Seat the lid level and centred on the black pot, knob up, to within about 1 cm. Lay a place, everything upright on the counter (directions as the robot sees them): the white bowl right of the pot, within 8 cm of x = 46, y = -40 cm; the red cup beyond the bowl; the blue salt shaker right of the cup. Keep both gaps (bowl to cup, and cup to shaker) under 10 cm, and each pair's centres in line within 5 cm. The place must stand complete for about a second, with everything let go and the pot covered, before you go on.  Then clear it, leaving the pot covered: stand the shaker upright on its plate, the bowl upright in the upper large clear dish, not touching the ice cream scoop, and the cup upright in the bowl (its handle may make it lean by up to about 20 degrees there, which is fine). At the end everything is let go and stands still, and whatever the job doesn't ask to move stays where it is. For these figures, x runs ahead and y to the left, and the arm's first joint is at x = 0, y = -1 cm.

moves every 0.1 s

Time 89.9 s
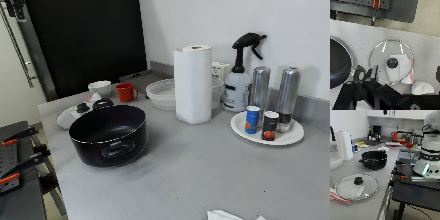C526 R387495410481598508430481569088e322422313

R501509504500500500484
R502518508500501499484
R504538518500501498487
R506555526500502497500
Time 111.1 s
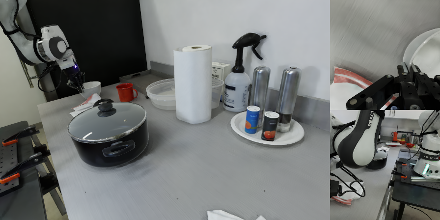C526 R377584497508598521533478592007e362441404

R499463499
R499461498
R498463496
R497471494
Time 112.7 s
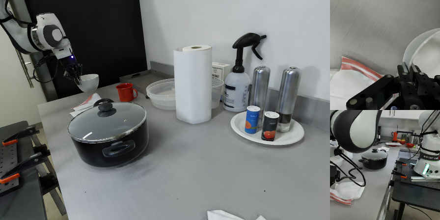C526 R377573496508598520533479592007e361434397

R499502503
R499502504
R499502504
R500502503
R501502503
R501502503
R501502503
R501502503
R501502503
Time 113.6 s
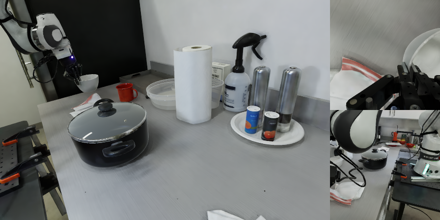C526 R377573496507598519533479592007e361434398

R501501504
R501501503
R501500503
hold
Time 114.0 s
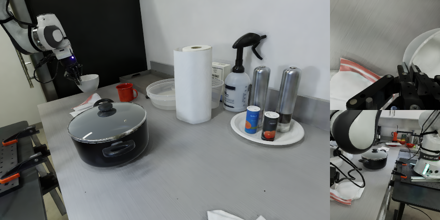C526 R377573497507598520533479592007e361435398

hold
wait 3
R504493493
R508486487
R521477468
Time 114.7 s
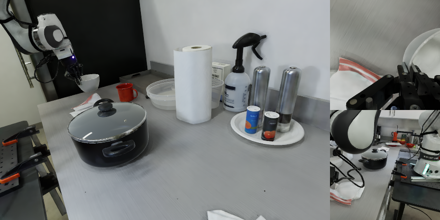C526 R378573497507598520533478592007e362434397

R532469448500501500494
R542463428
R546461415500502500494
R546461408
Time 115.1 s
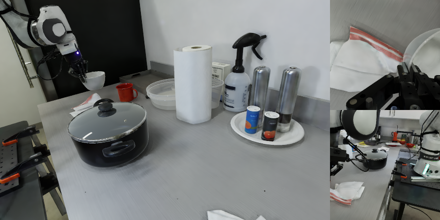C526 R393566482508598520535478591007e365427387

R543463406500501500494
R541465407500501500494
R539466409500502500494
R539468411
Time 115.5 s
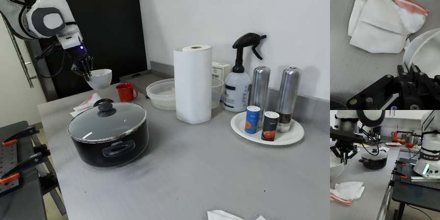C526 R410558458508598519538479590007e366419370

R539469412501502500494
R540471412
R541472413500502500494
R541474414499502500494
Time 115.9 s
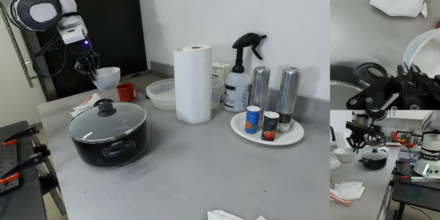C526 R427552434510597520541478589007e363414357

R540475417499502501494
R540477419500502501494
R540479420500502501494
R541481421501502501494
